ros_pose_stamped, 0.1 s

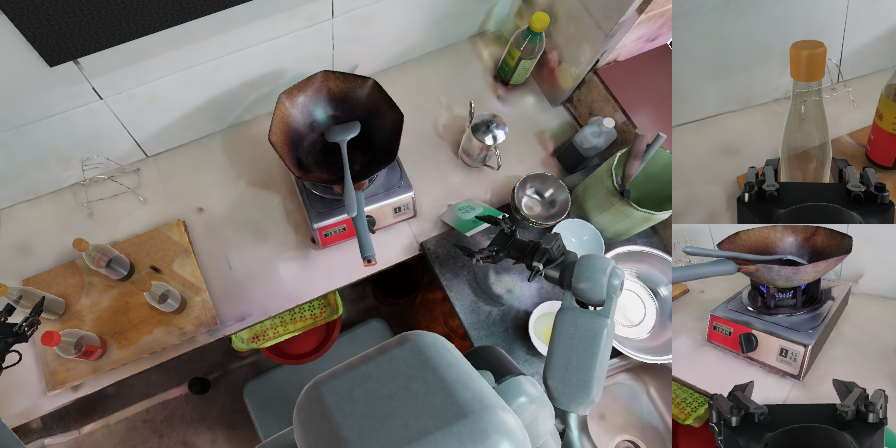R 293 -445 206, 73 33 -59, 40 -92 -2, 89. L 615 541 150, 74 -43 -51, -50 -86 1, 54. Camera 93 -4 1312, 30 -15 -94, -45 -90 0
right_pose: {position: {x: 0.2925, y: -0.4453, z: 0.2064}, orientation: {x: -0.874, y: -0.179, z: -0.441, w: 0.101}}
right_gripper: {position: 0.0894}
left_pose: {position: {x: 0.6146, y: 0.5410, z: 0.1502}, orientation: {x: 0.840, y: -0.225, z: 0.475, w: 0.131}}
left_gripper: {position: 0.0544}

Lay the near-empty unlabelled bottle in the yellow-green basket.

left_pose: {position: {x: 0.6164, y: 0.5417, z: 0.1797}, orientation: {x: 0.837, y: -0.226, z: 0.480, w: 0.131}}
left_gripper: {position: 0.0138}
